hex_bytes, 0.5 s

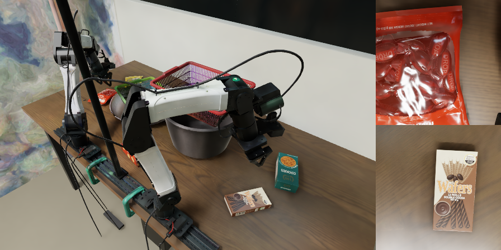R 202 519 499, 35 93 10, 29 0 -96, 88. L -454 665 1164, 20 97 11, 85 -12 -51, 68. Camera 759, 1 64 77, 100 -1 0

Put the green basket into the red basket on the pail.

800800800800800800006A1EB196F95CFA449CF1A5
